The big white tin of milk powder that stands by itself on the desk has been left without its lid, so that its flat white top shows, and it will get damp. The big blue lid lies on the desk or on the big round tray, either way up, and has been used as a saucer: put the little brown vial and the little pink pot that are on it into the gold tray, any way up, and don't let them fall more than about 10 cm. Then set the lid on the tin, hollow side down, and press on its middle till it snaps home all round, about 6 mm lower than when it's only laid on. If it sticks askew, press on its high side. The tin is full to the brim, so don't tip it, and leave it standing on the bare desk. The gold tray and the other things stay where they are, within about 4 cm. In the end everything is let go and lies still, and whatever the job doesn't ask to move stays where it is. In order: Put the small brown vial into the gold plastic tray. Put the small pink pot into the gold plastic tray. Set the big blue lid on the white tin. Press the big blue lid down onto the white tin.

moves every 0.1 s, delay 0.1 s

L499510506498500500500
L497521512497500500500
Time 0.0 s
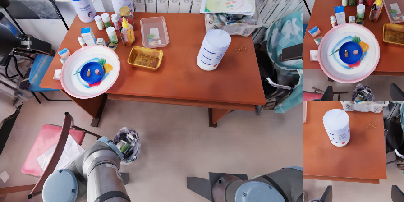C566 R596589320504588548600498495087 L412591332505589546600498494088

L494541524494500500489
L492557534491499499489
L490572542488499499481
L489581547487499499481
L489587550486499499480
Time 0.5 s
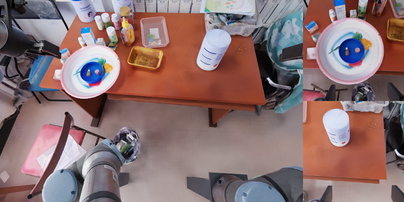C566 R596589320504588548600498495087 L410603339505592540600497495078

L489590552486499499483
L489592553485500499481
L489593553485500499483
L489593553485500499481
L488592554486499500484
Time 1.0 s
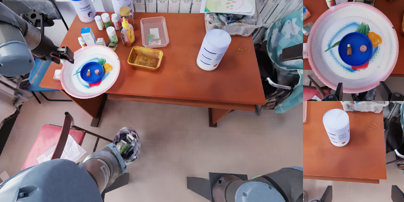C566 R596589320504588548600498495087 L407630355506596526600495496057

L489588552486499500482
L489585550487499500485
L491571542489499500488
L492559534491500499490
L495540523494500500495
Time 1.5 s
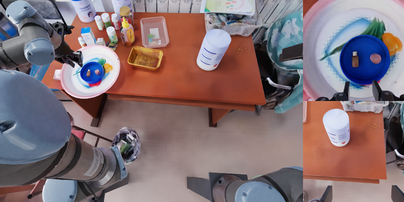C566 R596589320504588548600498495087 L403655370506599512600494497038

L497525515496500500500
L498513508
L499506505
L499503503
L500501502
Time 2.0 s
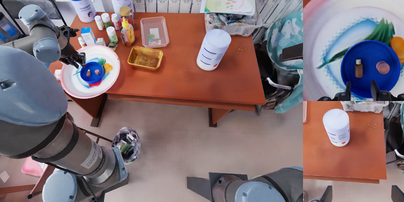C566 R596589320504588548600498495087 L402663374507600507600494498034

hold
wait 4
L501511500
L502522501500501500500
L503539502
L504552502500502500500
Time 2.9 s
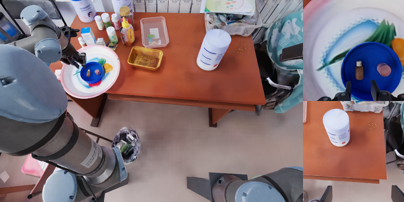C566 R596589320504588548600498495087 L402665375506600508600494498034

L504550502
L504546501
L503537501
L503531500
L502522500499500500466
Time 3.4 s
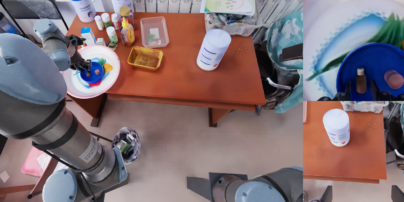C566 R596589320504588548600498495087 L403679376506600508600494496034

L501515499499500500466
L501509499499500500466
L501505499
L501503499500500500476
L501502499500500500483
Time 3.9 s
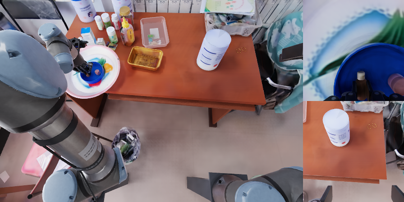C566 R596589320504588548600498495087 L403683376506600507600494496017

L501502498500500500483
L501502498500500500483
L501502498
L501502498
L501501498
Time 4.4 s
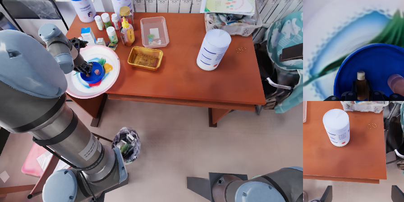C566 R596589320504588548600498495087 L403683376506600508600495496017

L501501498
L501500498
L501498498
L501498498
L501498498
L501499498
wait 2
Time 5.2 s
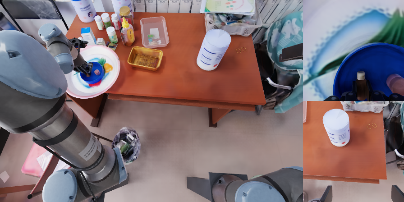C566 R596589320504588548600498495087 L404683376506600508600494496017

hold
L500487499
L500476500
L501456500
L502439502
L514435505500501500490
L526437508499502500490
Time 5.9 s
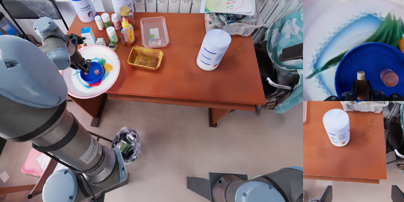C566 R596589320504588548600498495087 L404674376506600507600494496017

L548452514499503501490
L566467519499504502490
L581482523498505502490
L591492525498506502490
L596500527498506502490
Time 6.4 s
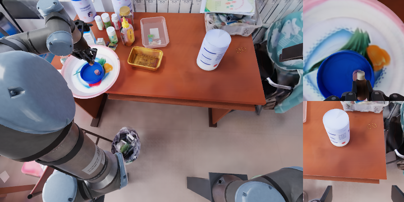C566 R596589320504588548600498495087 L419661380505600506600495493017

L599504527498506502490
L601505528498506502490
L601506528498507502490
L602506528498507503490
L602506527498507503490
